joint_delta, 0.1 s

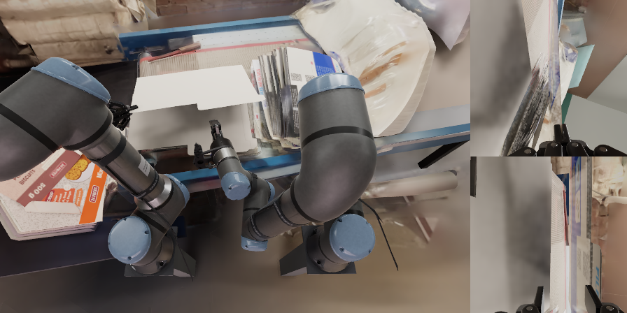R joints -4 -112 -142 28 28 -46, 402 92 172, 90 26 -34, 34 6 94, 43. L joints -31 -106 -118 -116 25 53, 491 394 178, 57 -81 -15, 34 7 94, 2. Camera -130 19 941, 47 -1 -88, -1 -100 0

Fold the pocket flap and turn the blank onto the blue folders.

R468466530544523454501 L500500500500500500498
